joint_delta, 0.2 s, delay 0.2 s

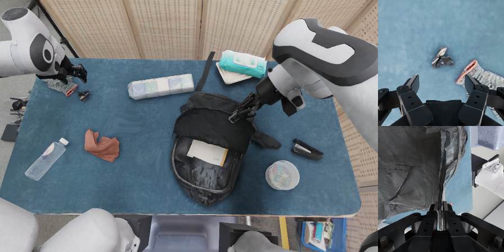R joints 0 0 -2 -130 36 101 50, 416 -128 243, -34 60 -73, -80 21 55, 5. L joints 47 33 -25 -105 19 134 138, 584 523 98, 0 0 -100, -17 98 0, 70. Camera 135 1 841, 36 2 -93, 9 -100 1

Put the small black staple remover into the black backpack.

R500500500500500500500495 L477489531486478514292501
